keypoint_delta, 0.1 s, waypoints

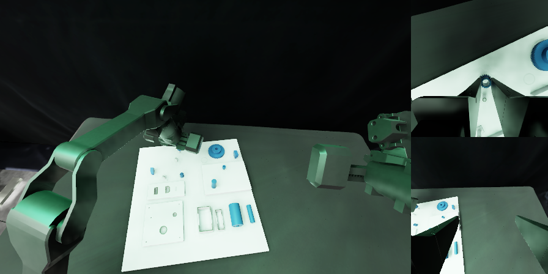R 253 275 173, 6 65 75, 100 2 -10, 86. L -100 499 370, 10 95 30, 95 0 -32, 11. Camera 558, -1 78 63, 100 1 0

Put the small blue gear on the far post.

L494506503492500501508500495
